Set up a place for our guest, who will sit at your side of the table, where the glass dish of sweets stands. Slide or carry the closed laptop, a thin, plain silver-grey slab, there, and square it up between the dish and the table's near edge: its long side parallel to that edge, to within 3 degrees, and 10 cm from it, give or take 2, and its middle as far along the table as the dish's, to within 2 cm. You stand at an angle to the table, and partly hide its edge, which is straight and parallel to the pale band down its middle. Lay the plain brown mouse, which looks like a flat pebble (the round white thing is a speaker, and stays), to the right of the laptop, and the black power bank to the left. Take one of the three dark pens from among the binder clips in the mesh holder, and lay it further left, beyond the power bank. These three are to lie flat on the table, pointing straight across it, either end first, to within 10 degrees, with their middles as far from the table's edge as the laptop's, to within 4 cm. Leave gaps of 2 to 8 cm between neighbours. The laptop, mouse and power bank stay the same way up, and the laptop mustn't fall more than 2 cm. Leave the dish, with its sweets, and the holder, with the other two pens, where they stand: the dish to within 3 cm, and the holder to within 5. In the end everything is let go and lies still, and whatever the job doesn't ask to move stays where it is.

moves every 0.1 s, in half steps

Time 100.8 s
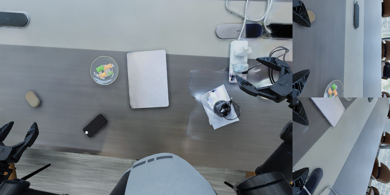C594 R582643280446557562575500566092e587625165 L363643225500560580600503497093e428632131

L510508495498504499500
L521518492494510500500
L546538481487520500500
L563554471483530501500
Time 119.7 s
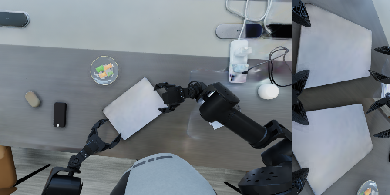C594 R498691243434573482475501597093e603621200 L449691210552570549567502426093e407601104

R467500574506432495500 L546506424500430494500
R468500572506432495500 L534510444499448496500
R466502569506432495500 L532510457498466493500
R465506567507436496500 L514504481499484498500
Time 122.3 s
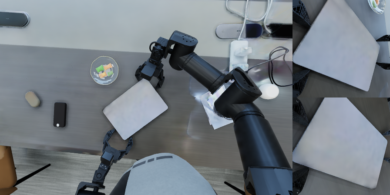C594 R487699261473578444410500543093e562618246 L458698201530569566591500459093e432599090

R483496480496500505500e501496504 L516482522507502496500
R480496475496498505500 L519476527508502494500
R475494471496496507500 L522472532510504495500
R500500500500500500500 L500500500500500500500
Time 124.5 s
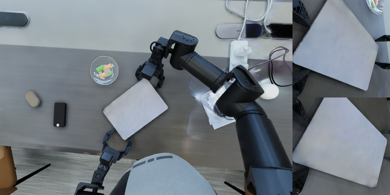C594 R487699261472578443410500544093e562618247 L457697201531568566591500458093e431598090

R484496483496498505500 L512488516505502497500
R484496483 L512486516505502497500
R484496483 L512486516505500497500
R484496483 L512486516505500497500
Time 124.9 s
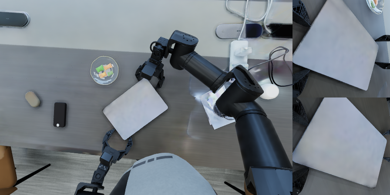C594 R487699261472578443410500544093e562617247 L457697201531568566591500458093e431598090

R484496483 L512486516505502497500
R484496483 L512486516505502497500
R484496483 L512486516505500497500
R488496490499498504500 L509492511
R495496496499498502500 L506498506502500499500
R497496503500500500500 L502502499500500500500
R501498509 L500506492
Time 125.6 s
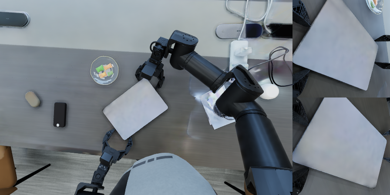C594 R487699261472577443410500544093e562617247 L457697201531568567591500458093e431598090

R501498509 L500506494
R501500504 L500506494
hold
hold
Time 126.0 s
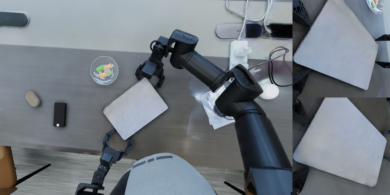C594 R487698262472577443410500544093e562617247 L458698200531568567591500458093e432598090

hold
R500502500502500499500 L501504498498498501500
L502506501
R503504497 L505502504
R503504497 L501500504
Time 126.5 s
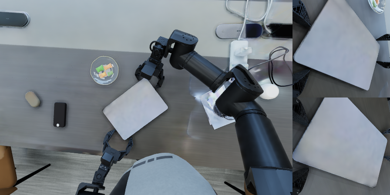C594 R486699262472578444410500544093e562617247 L458698200530568566591500458093e432599090

R501502496 L500500506
R497500495 L501498509
R494498492499498502500 L507492512502500499500
R491496489 L508488515503502497500
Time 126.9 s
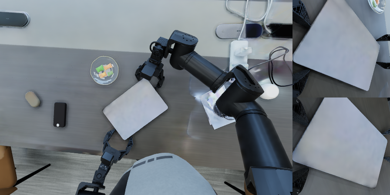C594 R487699261473578444410500544093e562617247 L458698200530569566591500459093e432599090

R486494485497498503500 L511482518505502497500
R481492481496498505500e501496504 L514476523507502496500
R477488480498498508500e501496504 L516472528508502494500
R474486477498496508500 L521466534510502495500
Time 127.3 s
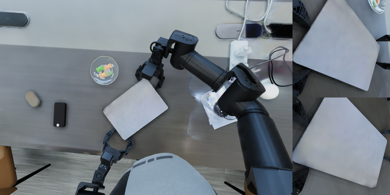C594 R487699261472578444410500544093e563617248 L458698200531569566591499459093e432599090

R470482476496496507500 L520460536512502495500
R468478475496498507500 L522456536512502495500
R465472477497498510500 L523452534512502493500
R463470476496496511500 L525450533511504493500
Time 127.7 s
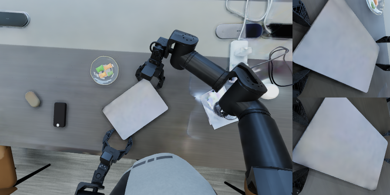C594 R487698261474578444410501543093e564616248 L457697201530569566591500459093e432599090

R465472477495498511500 L526450531511504493500
R465472477495498509500 L526452531511504493500
R463474476497498510500 L529458530511504493500
R463478476496498511500 L527462529511504493500
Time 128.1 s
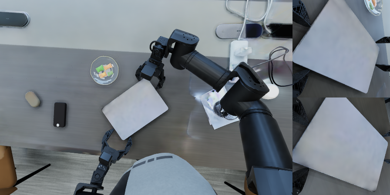C594 R488696261474578443410501543093e565616248 L457695202530569566591500459093e432598090

R463482476496498511500 L529462528511504493500
R463482476496498511500 L529462528511504493500
R463482476496498511500 L529462528511504493500
R463482478495496511500e493498504 L529462530511504493500
R463482478495496509500e491498503 L529462530511504493500
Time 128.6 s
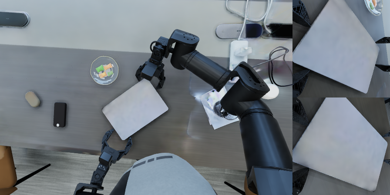C594 R488696260473578443410501543093e565616248 L457695201530569566591500459093e432598090

R463480478497498510500 L529462530512504493500
R461480478497498510500 L527464529511504493500
R461482476496498511500 L527464527511504493500
R463482476496498511500 L527464527511504493500
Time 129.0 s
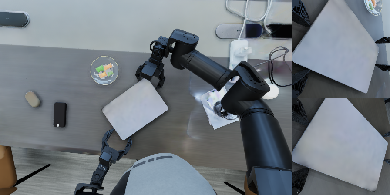C594 R488696261474578443410501543093e565615248 L457695202530568566591500459093e431598090

R463482476496498511500 L527464527511504493500
R460480473496498511500 L525462529511504493500
R457480470496500511500 L520462529511506493500
R454478467495504511500 L510462528511512493500
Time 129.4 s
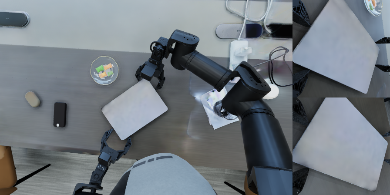C594 R487696260473578444411501545093e566616248 L456695201531569566591500458093e430598090

R449478461495506511500 L503462526511516493500
R443476453494510513500 L485462527510518495500
R441474448494512513500 L477462526510520495500
R437474441493514515500 L466462527510526495500
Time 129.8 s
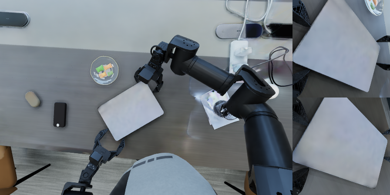C594 R483696257466577446416501554093e571618245 L447695200538570561586498448093e422596092

R432472435493518515500 L459464525510530495500
R426470427491520516500 L446466525509532497500
R424466422491522516500 L443470522507534496500
R420462421493524517500 L440472524507536498500
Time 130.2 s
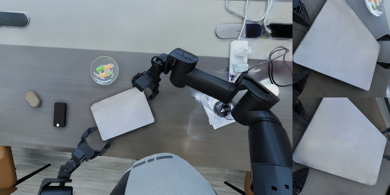C594 R477697250457576452427501568093e576621239 L433695200547571553576498435093e411595098

R418458418492522519500 L441474522507536498500e448510547
R416458418492522519500 L443476522507536496500e453514550
R416458420494524519500 L444478520506536495500
R415456424494522519500 L450482518505534497500
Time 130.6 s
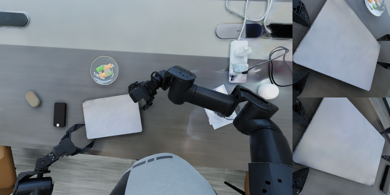C594 R468696239443573462445501583093e580625230 L412694201557572539558499418093e399597109

R417454429495518517500 L460488513503530497500
R423454443497516516500 L472492510503526497500
R427454450499514518500e484526449 L479494508503524497500
R435456459499512516500e484524455 L492496506501522496500
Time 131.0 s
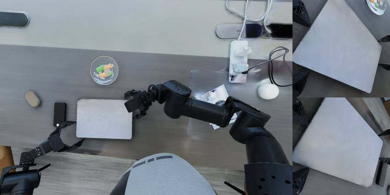C594 R460696230437571469456501590093e579630221 L400694203560574531546500411093e392599119

R442458465499510516500 L500498506501518496500
R446458477502506515500 L511500505504514495500e504524522
R453460481502502513500 L518500501504512495500e506522514
R460464488502500513500 L527504502502508492500
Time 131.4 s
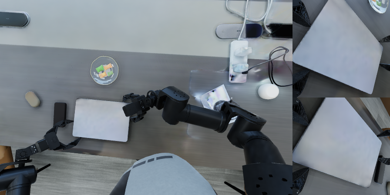C594 R458696227435570472461500592093e578631217 L396695203561574528541500409093e392601123

R463468491500500513500 L529504501502506492500
R470474495501500511500 L525506499502504494500
R473476498501500509500 L521504498
R479480500501498509500 L517504499501504498500
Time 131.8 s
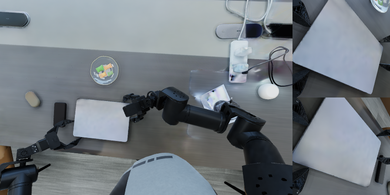C594 R457698227434570472461500592093e578632217 L395697203562574527541499409093e392603125

R483486501502500507500 L511504499
R491490503501500502500 L507502498500502500500
R499494504500500500500 L501502498500500500500
R502492507 L495498496
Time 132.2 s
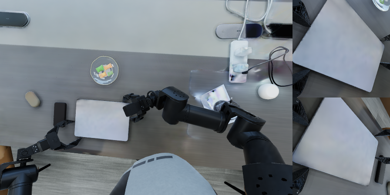C594 R457698227434570472461500592093e578632217 L395697202561574526540500408093e392603125

R507490511 L490496493
R510484514 L488490492
R509480511 L487482494
R504486507 L492488498
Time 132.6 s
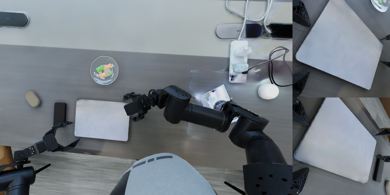C594 R459695229434569472461500592093e579631217 L394695201562574527540499408093e391602124

R503494505 L496496499
R503498505
R503498505
R501498504
R501498504
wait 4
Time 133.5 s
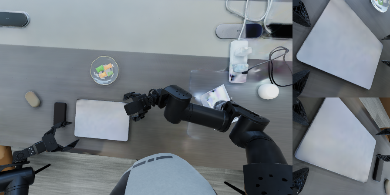C594 R459695229434570472461500592093e580631218 L393695201562574526540499408093e391601124

hold
R504490501 L498490499
R508480502 L498480499
R521460506500504500500 L487464502499494502500
R533446508498506499500 L479454506499488504500
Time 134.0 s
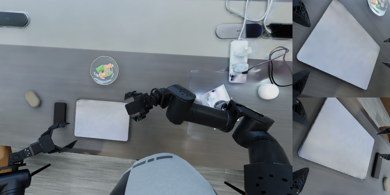C594 R462689231434570474463500593093e584629217 L392689201560575528543499410093e390597121

R560440510497512503493 L464458516498476506500
R581442515495520503493 L451468525496464505500
R607454518491528501488 L439482534496454507500
R617458519493532504490 L435490541496448507500
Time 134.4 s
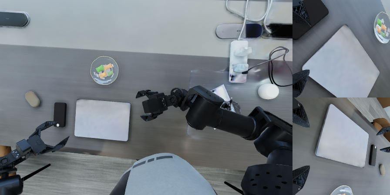C594 R479677235428567482478503598084e600621210 L380684207546578541567499426093e391592116

R628466520493534504487 L437492541494446506500
R628466518491534503490e589422395 L435492543494446506500e517522491
R631468522491534503487e569420383 L436492545496446505500e514530502
R631468522491534503491 L434490553496444505500
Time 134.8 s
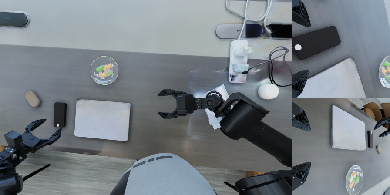C594 R504669240423563496501508600070e617606189 L366684215523583551592499460093e393596116

R634470520491536503487 L434490551494446505500
R634470520493536504490 L438490552495446503500
R635470523493536504487 L439492550494446500500
R635470525493538504490 L437490554494446500500
